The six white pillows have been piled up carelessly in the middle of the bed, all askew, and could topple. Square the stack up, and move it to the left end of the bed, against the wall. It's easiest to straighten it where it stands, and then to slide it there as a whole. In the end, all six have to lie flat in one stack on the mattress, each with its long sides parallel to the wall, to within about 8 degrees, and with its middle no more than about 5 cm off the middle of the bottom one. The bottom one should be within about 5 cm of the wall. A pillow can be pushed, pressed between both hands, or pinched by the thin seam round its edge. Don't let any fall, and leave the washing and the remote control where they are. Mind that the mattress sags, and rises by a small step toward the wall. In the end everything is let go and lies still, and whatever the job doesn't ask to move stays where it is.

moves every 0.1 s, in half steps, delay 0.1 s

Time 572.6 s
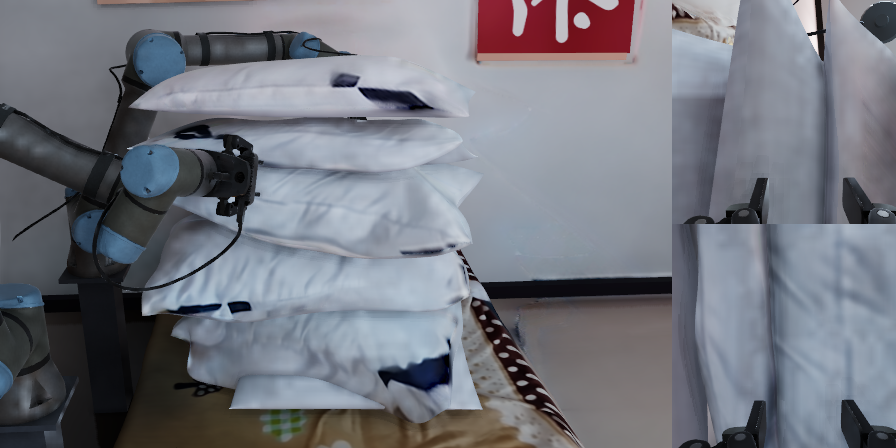C521 R468603575541531585489595470053 L519606670517535408495407463052

R523520488499492506500 L484512519498506500500
R521520488499492504500 L484514519498506500500
R521520488499494504500 L484512517498506498500
R521520488501494504500 L483516515500506498500
R522520490501494506500 L483516513
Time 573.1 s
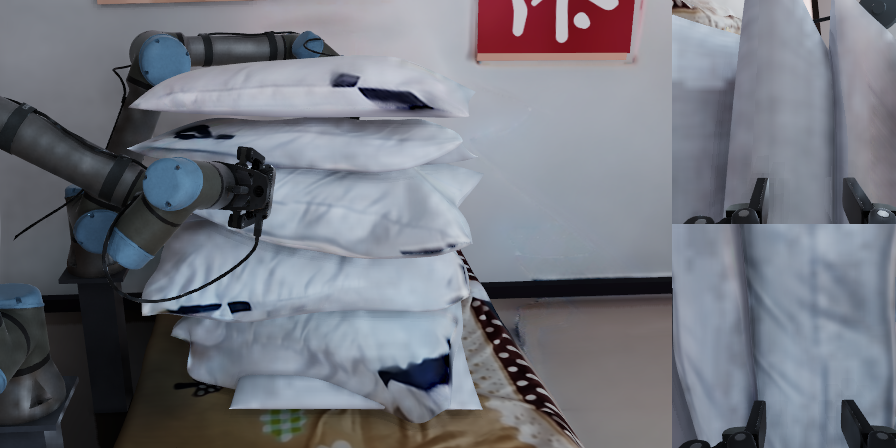C521 R473607573536533587487594470053 L515609673513534407492407465052

R522520490499492506500 L483514513500506500500
R522520492499494506500 L484518511
R522520490499494504500 L484518509498504500500
R522520490501494504500 L482522507498504500500
R522520490499494504500 L484516509
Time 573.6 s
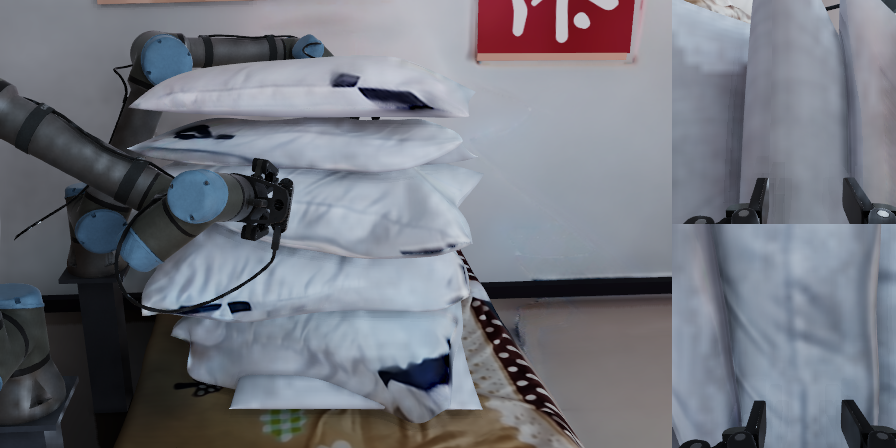C521 R478612571529535589485594469053 L512612675509533406491407466052

R515512495 L489512506
R513512494 L491512506
R513512494502498500500 L489510504
R518514493502496502500 L487514504
R515512495 L489510504
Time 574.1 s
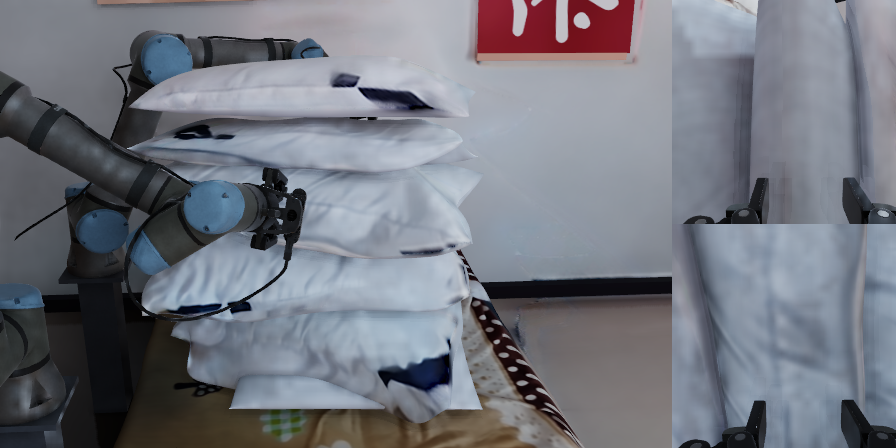C521 R481616570526535590484594469053 L509616675508533406490406466052

R513510494 L491510504
R513512494500498500500 L491508504500502500500
R511508496 L491508502
R511508496 L493506503
R509506498 L495508503
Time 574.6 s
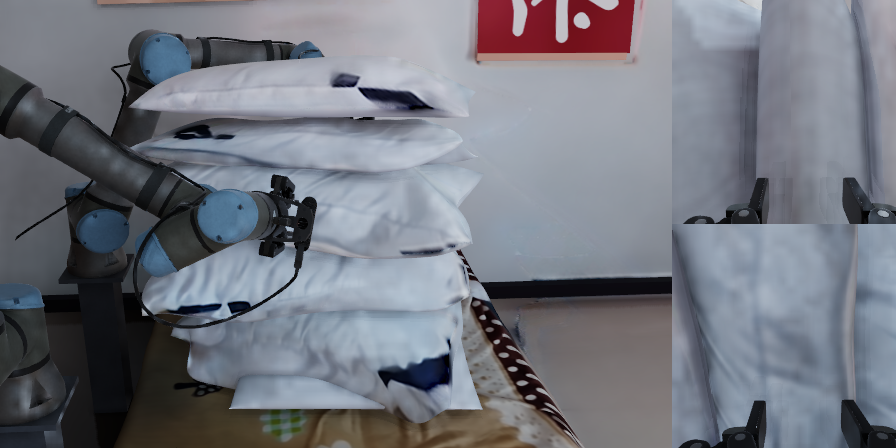C521 R483618569525535590483593468053 L507618676507533406490406466052

R509506496 L495506503
R507504497 L493506503
R507504495500500502500 L493504503
R507504497 L493504503
R507504497 L495502503
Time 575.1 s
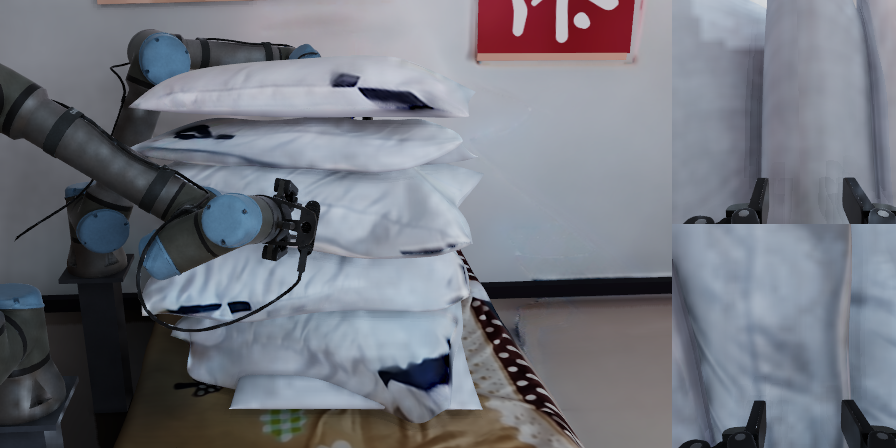C521 R485619568524535590482593468053 L506619676507533406490406466052

R507504497 L495502503
R507504497 L497502504
R507504497 L496504501
R507504497 L498504502
R507502497 L495502503
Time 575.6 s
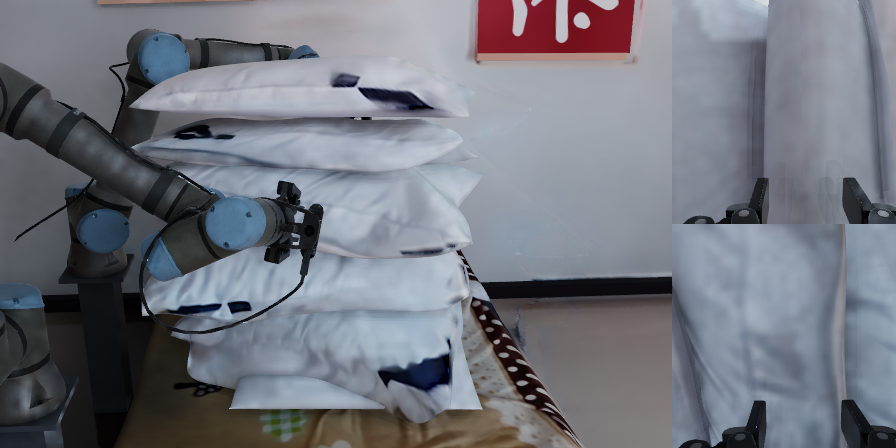C521 R486620568524536590482593468053 L506620676507533406490406466052

R505502497 L497502504
R504504499 L495502503
R504504499 L496502501
R506504499500498500500 L495502503
R504502499 L497502504
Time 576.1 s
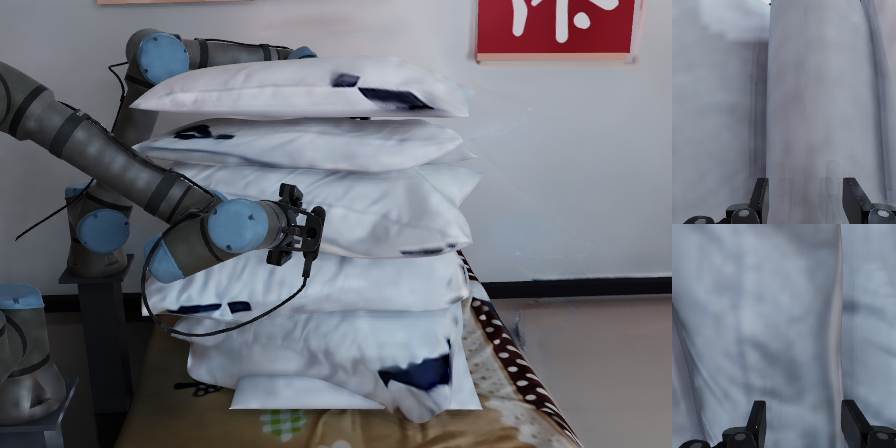C521 R487621567524536590482593468053 L505621676507533406490406466052

R507502497 L497502504
R505502497
R502500498
hold
hold
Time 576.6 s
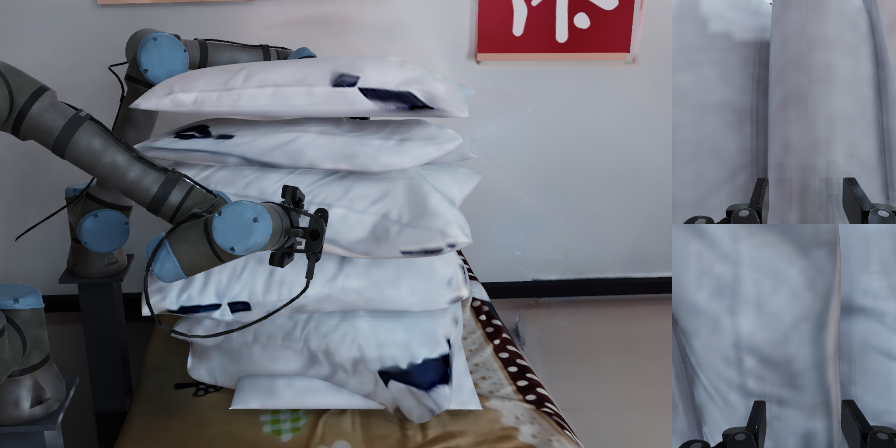C521 R487622567523536590483593468053 L505621676508533406490406466052

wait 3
R504502509 L498502487
R507506518 L499504475
R508508522 L498504471
R506508522 L497502473500500498500
R506506522500502500500 L493502472
R508506524 L494500470
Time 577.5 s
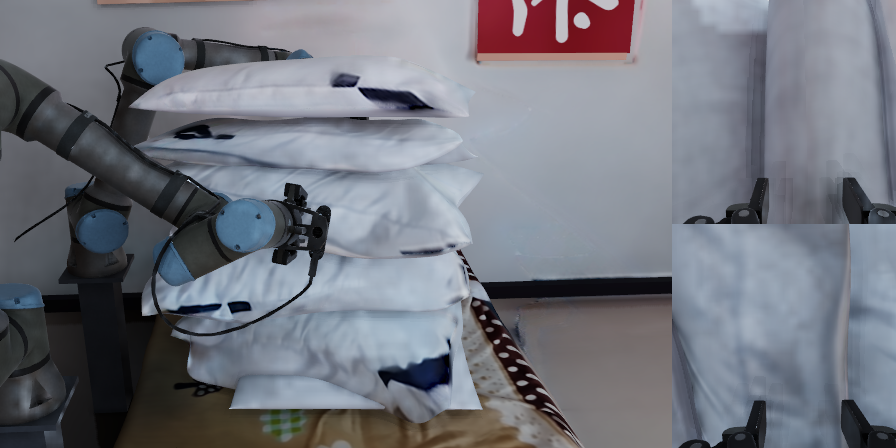C521 R489622571524535590483593468053 L504622672508533406490407466052

R506506522 L493500472
R506506520 L494500476
R505504517 L494500478
R505506515 L494500480
R504504511 L497500485
